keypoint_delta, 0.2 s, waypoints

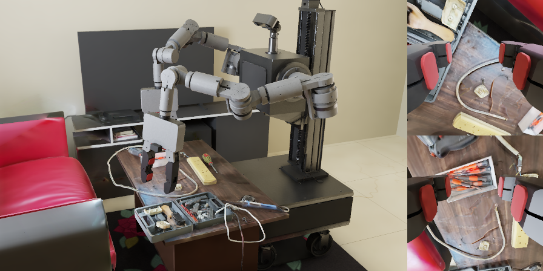R -214 762 1971, 1 100 1, 99 -1 17, 106. L -187 772 1536, -13 99 0, -77 -10 63, 106. Camera 870, 0 34 94, 100 0 0

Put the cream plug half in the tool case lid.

R499500501504500500495500499 L508502538493501485515501517
